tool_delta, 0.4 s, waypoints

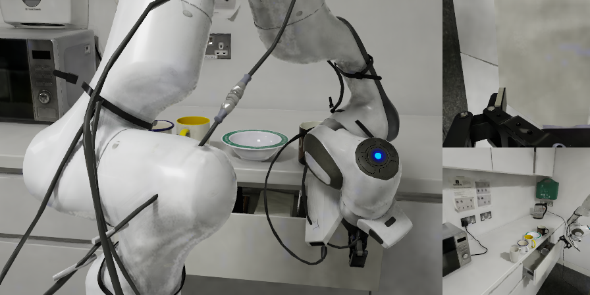R 277 534 1005, 9 77 63, 12 -64 76, 88. Camera 435, 0 31 95, 100 0 0

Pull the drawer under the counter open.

R504426444517500500500
